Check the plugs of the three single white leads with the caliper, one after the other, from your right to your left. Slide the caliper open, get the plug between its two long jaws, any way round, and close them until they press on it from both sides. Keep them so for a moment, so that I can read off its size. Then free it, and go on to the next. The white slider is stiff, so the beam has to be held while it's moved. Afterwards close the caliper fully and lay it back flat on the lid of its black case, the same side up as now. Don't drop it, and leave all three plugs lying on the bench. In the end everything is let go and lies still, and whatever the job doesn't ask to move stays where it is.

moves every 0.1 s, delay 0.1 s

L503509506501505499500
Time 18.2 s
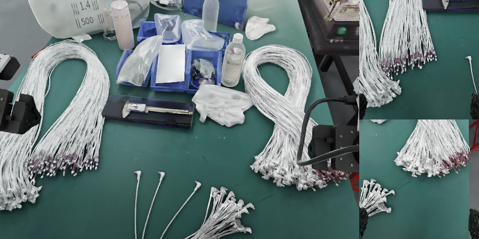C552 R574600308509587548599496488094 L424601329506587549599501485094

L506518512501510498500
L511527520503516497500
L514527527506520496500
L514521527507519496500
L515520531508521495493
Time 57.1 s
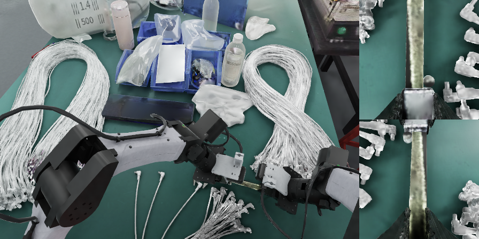C552 R559673323448576539535477591016 L537674332557582497466520408028

R498498501 L501498501
R498498501
R498498501 L500498501
R502496505 L500497505
R505494509 L499496510501499500490
R504492517501498500490 L497494517501498499490
R501491522 L494494522
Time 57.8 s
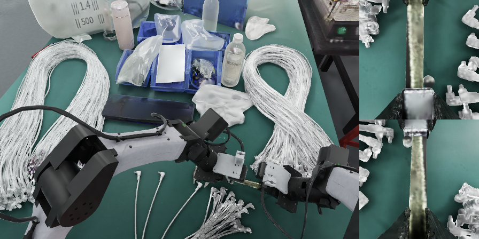C552 R559672324448575540535475590016 L539672332558581498467521408028

R492494522498498500490 L483498521499497500490
R483500519496498500490 L474503516497498501490
R477505513494499500490 L466507512496498503490
R476506512494499500490 L461508511498498503490
R475507511494499499490 L457508511500497504490
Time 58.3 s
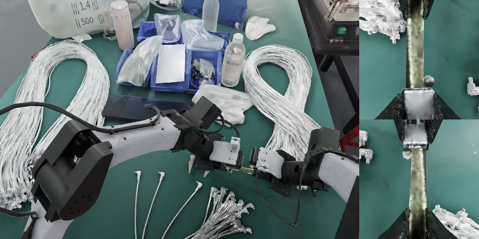C552 R554667332448576540531473591016 L536669339563577496470520407028

R475505513496498499490 L455506512502496504490
R475501515498498499490 L455501516505496504490
R476500517499498498490 L455500517506496504490
R476501517 L456501517506496505490
R478503516499499498490 L458501515506496505490
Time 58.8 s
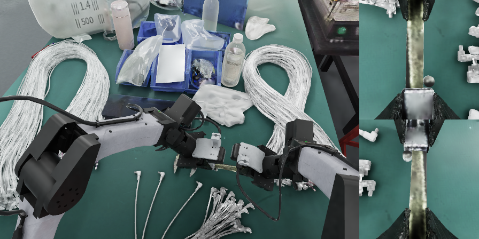C552 R543667335448578535527476593016 L525670341565576494473516405028

R483504514 L463502514507496505490
R486504512 L466502512507496505490
R489504511499500498490 L469502512507497505490
R491503512 L470501512507497506490
R492503512 L472501512507497506490
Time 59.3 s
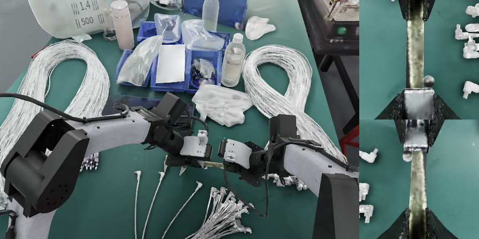C552 R537667336448578534525477594016 L519670342566575495475515404028

R492504511 L471501511507497506490
R491505510499500499490 L471502510507497506490
R494505510 L473502509507497506490
R495504509 L475502509507497506490
R497504509 L477502509507497506490
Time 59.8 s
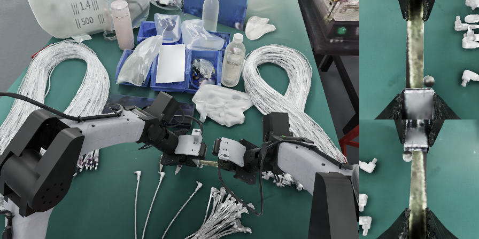C552 R534667337448579533524477594016 L516670343567574495476515404028

R498504508 L478501509507497506490
R499504508 L478501509507498506490
R499504508 L479501509507498507490
R499504508 L479501509507498507490
R499504508 L479501509507498507490
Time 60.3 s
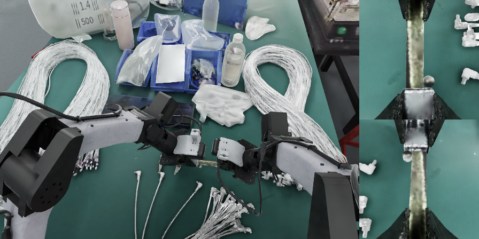C552 R533667337448579533524477594016 L515670343567574495476515404028

R501504507 L481501508507498507490
R504505505 L485502506507499506490
R508506503498503498490 L489503504506500506490
R510506501498504497490 L492505503505500505490
R512506501498504496490 L494505503504501504490
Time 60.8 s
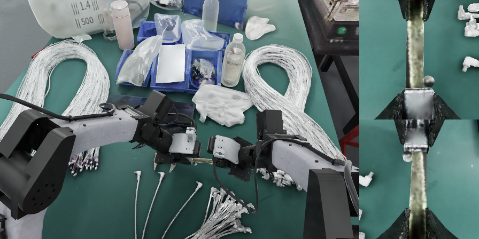C552 R530666339444576533521475594016 L512669344566576499479517404028

R512506499497504495490 L495505502503501504490
R511506499497504495490 L495505501503501504490
R510506499498503496490 L496505501503501503490
R510506499498503496490 L496505501502501503490
R510506499498503496490 L496505500502501503490
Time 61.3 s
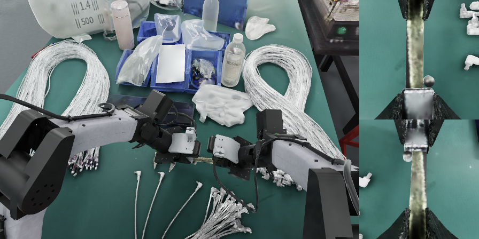C552 R530666340444576533521475594016 L512669345565576500479519404028

R510506499498503496490 L496504500501501503490
R508505499498503496490 L497504499
R507505499498502497490 L498503498
R506505498498502497490 L498503498
R506504498498501497490 L498502497
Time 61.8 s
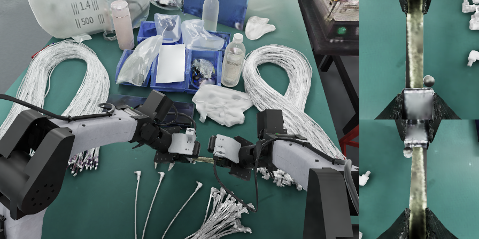C552 R531667340445577533523475594016 L511669345564577502478521405028

R505504498498501497490 L499502497
R504504498 L499502497
R503503499 L500501498
R502503498 L500501497
R502503498 L500501497
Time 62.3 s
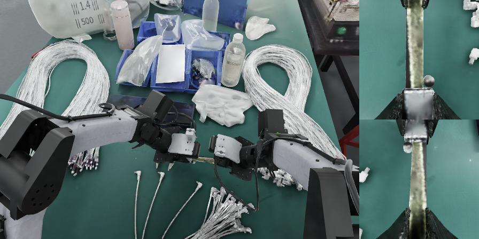C552 R532667340447578533523476594016 L511670346563577503478522405028

R501503499 L500501497
R501502499 L501500498
L501500498
hold
hold
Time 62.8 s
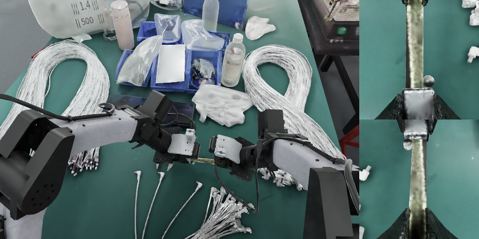C552 R532667339447579532524477594016 L511670345563578502477521405028

R499503499501500500490 L501502498
R498506497501500501490 L500504497499500500490
R498509495502500502490 L500506494500500502490
R498512492502500503490 L499508492
R498513491503500504490 L499507490501500504490
R498510492504499505490 L501505491502499504490
R497506495505499505490 L502500494503499503490
R497503498506499504490 L501497497503499502490
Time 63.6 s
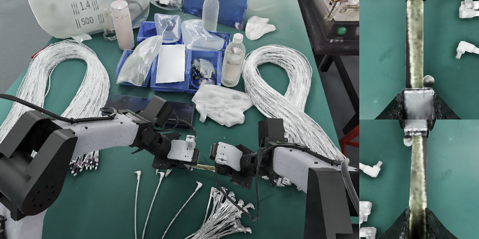C552 R532672336445577531525480595016 L510674342560580500476518405028

R497502498505499503490 L500498498
R498502499504499503490 L500499498
R499502499504499502490 L500499498
R501502498503499502490 L499501498
R502503498503499502490 L499501498
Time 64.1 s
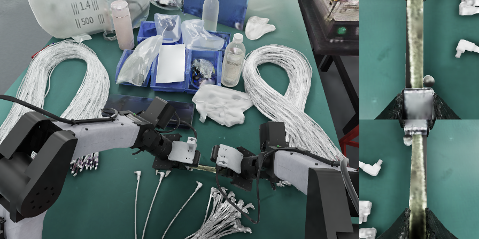C552 R532672335444576533526478594016 L510674342558581502475520405028

R503502498503499502490 L498501498
R503502497503499502490 L497501498
R503502497503499502490 L497501498
R503502497502499502490 L497501498
R502502497502499502490 L497501498
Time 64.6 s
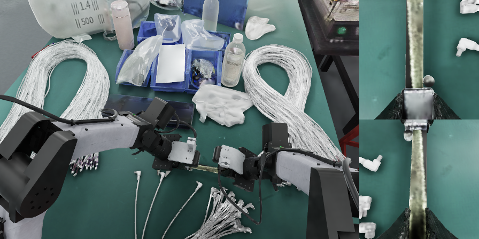C552 R533673335444576533526478594016 L509674342558582503476521405028

R501501497 L497500498
R501501497 L497500498
R501501497 L497500498
R501501497 L497500498
R501501497 L497500498
R501501497 L497500498
R501501497 L497500498
R501501497 L497500498
R501501497 L497500498
R501501497 L497499498
R501500497 L497499498
R501500497 L497499498
R501500497 L497499498
R501500497 L497499498
R501500497 L497499498
R501500497 L497499498
R501500497 L497499498
R501500497 L497499498
R501500497 L497499498
R501500497 L497499498
R501500497 L497499498
R501500497 L497499498
R501500497 L497499498
R501500497 L497499498
R499499498 L500498498
R497499498 L503497497
R496498498 L504497497
R494498499 L506496496
R492497499 L509495495
R491497499 L509495495
R491497500 L508494497
R491497500 L508494497
R491497500 L508494497
R491497500 L508494497
R491497500 L508494497
R492497500 L508494498
R492497499502499502490 L507494498
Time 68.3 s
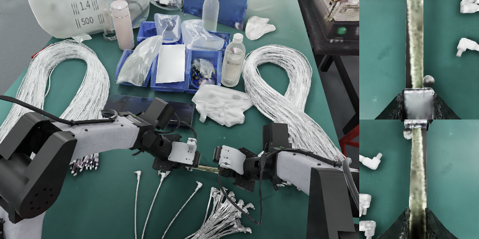C552 R534673335445576533526478594016 L509674342557582503476521405028

R492495500502499503490 L507494499
R492493503503498503490 L507493501500499497490
R493491504504498503490 L507492502500499497490
R494491504504498503490 L506493502500499496490
R494491504504498503490 L506493502500499496490
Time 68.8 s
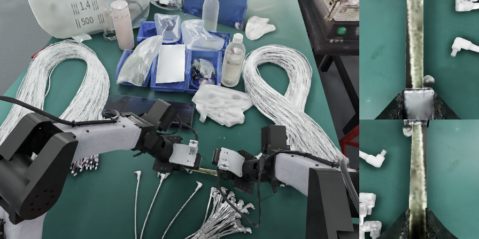C552 R533675334446577532526479594016 L509675341555584503475520405028

R494491504504498503490 L506493502500499496490
R494491504504498503490 L506493502500499496490
R494492504504498503490 L506493502500499496490
R495492504503498503490 L506494502499499496490
R495493503503498503490 L506495501499499496490
R495494503503498503490 L505496501499499497490
R496494502503498502490 L505496501499499497490
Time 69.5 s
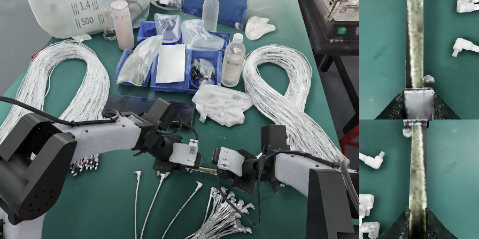C552 R533674334446577533526478594016 L509674341555583504475521405028

R496495502502498502490 L505496500499499497490
R496496500501499503490 L504497499
R496497500 L502499499
R496497500
R497498499
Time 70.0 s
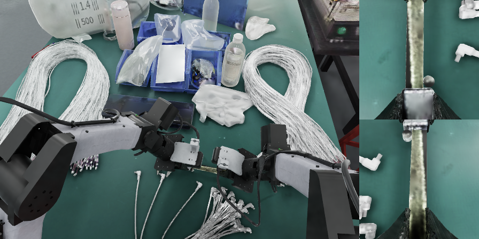C552 R533673335445576534526477594016 L511673341556583504476521405028

R497498500
R497498500
R498499499
hold
L499501501
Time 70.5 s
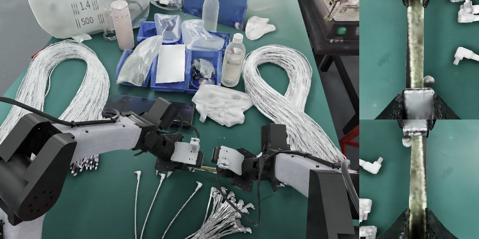C552 R532673335444575534526476594016 L511673341557582503476520405028

L498502501
L498502501
R503499503499500499490 L497501505
R505497506 L496500509
R504494513499499498490 L495497515500499500490
R503491520 L495494520500499499490
R495493519497498497490 L487497519
R487501512494499497490 L477504512496499500490
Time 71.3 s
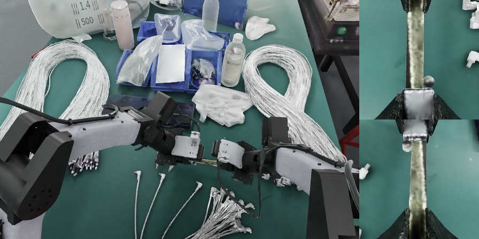C552 R532668340443573538524471593016 L512668346560580507478524406028

R480509503491499496490 L469512503494500501490
R477512499490500496490 L466514498494500502490
R477513497491500495490 L466514496495499502490
R479513495491500496490 L466514494496499503490
R484513496492500496490 L470513495498499504490
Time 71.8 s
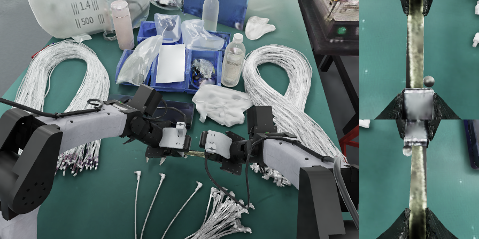C552 R523665343443574535521471593016 L503667348564576504481522404028

R488512498493501495490 L474512497499499504490
R490512498493501495490 L476512498499499504490
R492513498493501495490 L478512498499499504490
R494513499493501495490 L479513498500499504490
R494514498493501495490 L479513498500499505490
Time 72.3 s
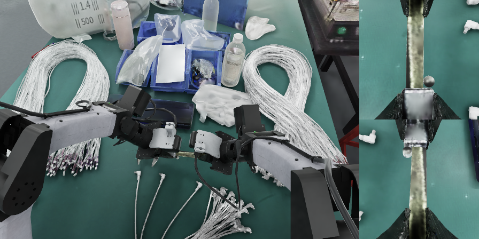C552 R518665343444575534519472594016 L499667348565576504482521404028

R494514498493501495490 L480513498500499504490
R497515497493502495490 L482513498500500504490
R498515497493502495490 L483514497500500505490
R500515498494502495490 L486514498500500505490
R502515498494502495490 L487513498500500505490
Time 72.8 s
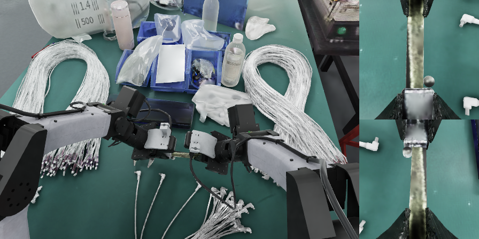C552 R515665343444576533518472594016 L496667347566575504483520404028

R502515498494502495490 L488513499500500505490
R503515498494502495490 L488513499500500505490
R503515498494502495490 L487513499501500505490
R503514498494502496490 L488513499500500505490
R505513497494502496490 L489512498501500505490
R508511497495503496490 L493509499501501505490
R510509497496503496490 L495508499502501504490
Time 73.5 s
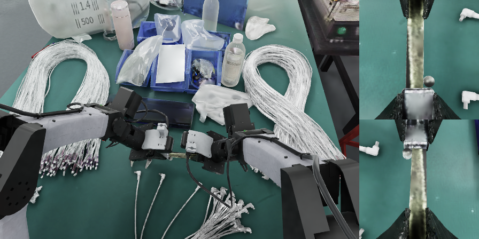C552 R513666343443576531517474595016 L494668347566575504484519403028

R510508498497503496490 L495507499502501504490
R510508498497503496490 L495507499502501504490
R510507498497503496490 L496506500502501504490
R510506499498503496490 L496505501502501504490
R509505499498503496490 L496505502502501504490
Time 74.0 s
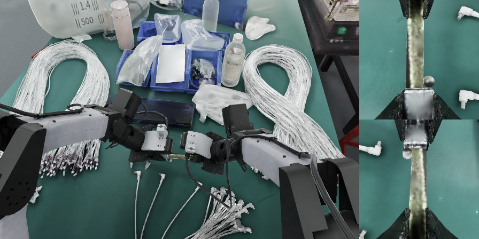C552 R513667343443577530517475595016 L494669347565576504484518403028

R507504499499502497490 L496504502502501503490
R506504500499502497490 L496504502502501503490
R506503500 L496503501502501502490
R506503500 L496503501
R505503500 L496503501
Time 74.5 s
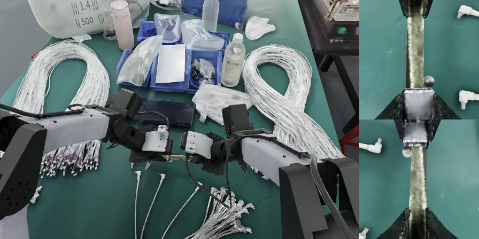C552 R513667342444578530518476595016 L494669347565576504483519403028

R504502500 L497502501
R504502500 L497502500
R503501500 L498502500
R502501500 L498501500
R502501500 L498501499
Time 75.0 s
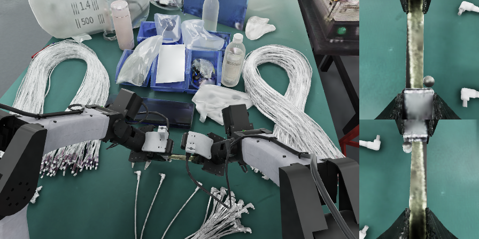C552 R514668342446579530519477595016 L494669347564577505483520404028

hold
R501503498501499501490 L497504498499500501490
R500505497 L496506497
R499508494502499503490 L496507494500500503490
R499511491502499504490 L496509491500500504490
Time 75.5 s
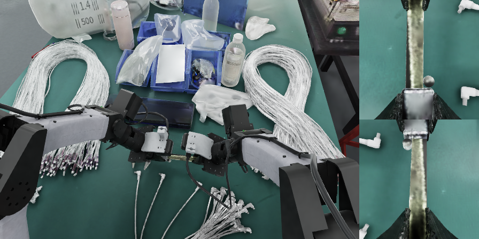C552 R514668342447579529519477596016 L493670347563577505482520404028

R498510491503499506490 L497507491501500505490
R498507493504499507490 L499503492502500505490
R497503496505499507490 L501498494502500504490
R496500496505499506490 L502496494502500503490
R496499497504499505490 L502496495
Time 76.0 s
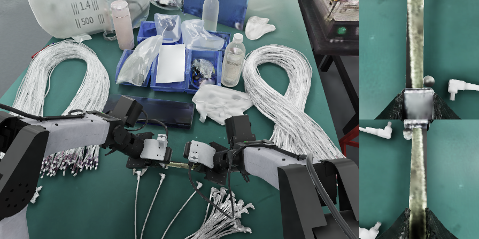C552 R515673338444578529520479596016 L491674344559581504481519404028

R496498498504499504490 L503497496
R497498498503499504490 L503497496
R499498498503499504490 L502498497
R500499498503498504490 L502499497
R501499497503498503490 L501499497
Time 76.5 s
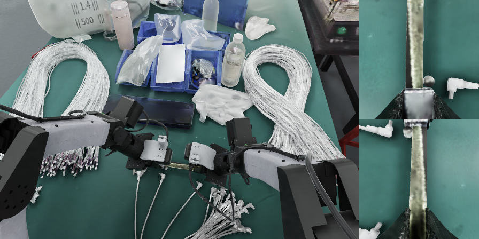C552 R515674338443577530521478595016 L491675344558582505481520404028

R502498497503498503490 L501499497
R502498497503498503490 L500499497
R503498497503499503490 L500499497
R503498497503499503490 L500499497
R503498497503498503490 L500499497
R503498497503498503490 L500499497
R503498497503498503490 L500498497
R503497497503498503490 L500498497
R503497497503498503490 L500498497
R503497497503498503490 L500498497
R503497497503498503490 L500498497
R503497497503499503490 L500498497
R503497497503499503490 L500498497
R503497497503499503490 L500498497
R503497497503499503490 L500498497
R503496497503498503490 L499497497
R503496497503498503490 L499497497
R503496497503498503490 L500497497
R503496497503499503490 L500497497
R503496497503499503490 L500497497
R503496497503498503490 L499497497
R503496497503498503490 L499497497
R503496497503498503490 L499497497
R503496497503498503490 L499497497
R503496497503499503490 L499497497
R503496497503498503490 L499497497
R503496497503498503490 L499497497
R503496497503498503490 L499497497
R501495497503499503490 L502496497
R499495498503499503490 L505495496
R498494498503499503490 L506494496
R496494499503499503490 L509493495
R493493499503499503490 L511492495
R493493499503499503490 L511492495
R492492499503499503490 L510492496
R493492499503498503490 L510492496
R493492499503498503490 L510492496
R493492499503498503490 L510492496
R493492499503499503490 L510492496
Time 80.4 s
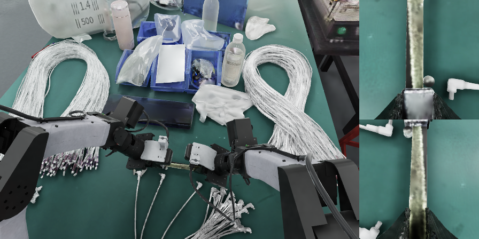C552 R516674338443577530521478595016 L491675344557582506481521404028

R493492499503499503490 L510492496
R492492500503498503490 L508492498
R492491503503498503490 L507491500
R492491504503498503490 L506491501500499497490
R492491503503498503490 L505492501499499497490
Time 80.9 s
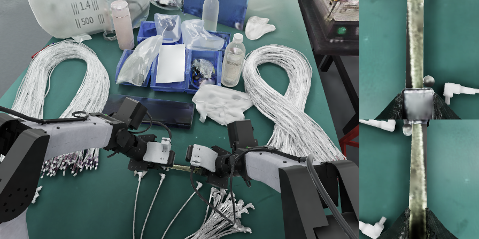C552 R516675337444577530521478595016 L492675342555583506480520404028

R492492503503498503490 L505493501499499496490
R493493503502498503490 L505494501499499496490
R493494503502498503490 L505496501499499496490
R493494503502498503490 L505496501499499497490
R493494503502498503490 L505496501499499497490
R493494503502498503490 L505496501499499497490
R494494503502498503490 L505496501499499497490
R494495503502498503490 L505496501499499497490
R494495503502499503490 L505496501499500497490
R495495503502499503490 L504496501499500497490
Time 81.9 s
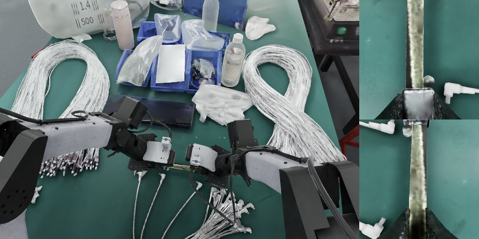C552 R516674337444577531521478595016 L492674343555583507480521404028

R495496502501499502490 L503497500499500497490
R496496501 L503499500
R497497500 L502499500
R498497500
R498498500
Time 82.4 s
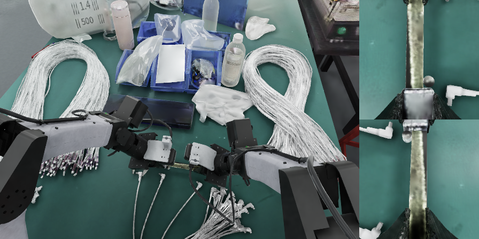C552 R515673338443576531521477595016 L493673343556583506481521404028

hold
hold
hold
hold
hold
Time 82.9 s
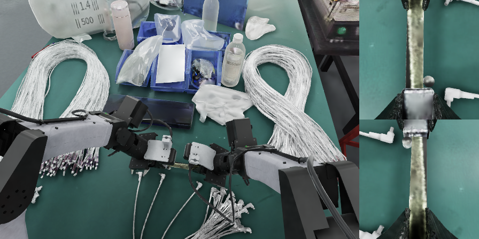C552 R514673338442575531521477595016 L493673342557582506481520404028

R502501500
R502501500
R504499503 L500500503
R506497506 L499498506
R507493510 L500494510
R509491511 L499493511
R511491509 L497492510
R513493505495501499490 L495494507496501503490
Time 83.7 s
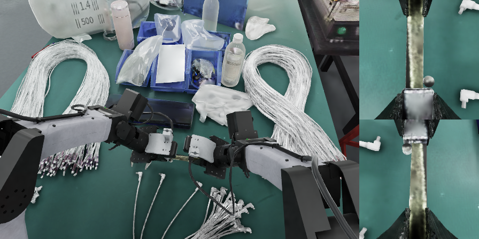C552 R514666344441573535520471594016 L495667348559580510482525405028

R515495500493501499490 L492496504495501503490
R517497496492501499490 L490499501494501503490
R519502492491502499490 L487504499493501504490
R521504490491502498490 L485506498493501504490
R521507489492502497490 L483510498494501505490
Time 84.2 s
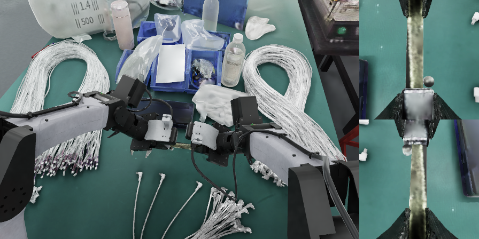C552 R515660347439571535519471594016 L495660351561579510483526405028

R523509488492502496490 L481513498495501506490
R523512488492503495490 L480517498495501507490
R523513488493503495490 L479519498496500508490
R523514489493503494490 L479520499497500509490
R523515489493503494490 L478522499497500510490
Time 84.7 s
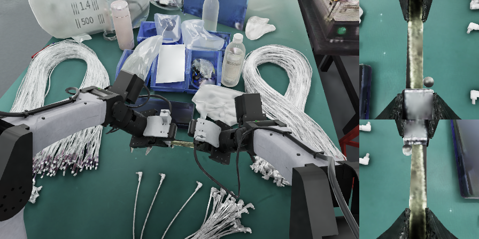C552 R516657347437570534519472594016 L496657351564576508482524405028

R522515489493503493490 L478523500497500510490
R522515490493503493490 L478523500497499510490
R520515490494503493490 L479522500498499510490
R517514491495502494490 L480521500498499510490
R513512492495502494490 L482518500499499511490
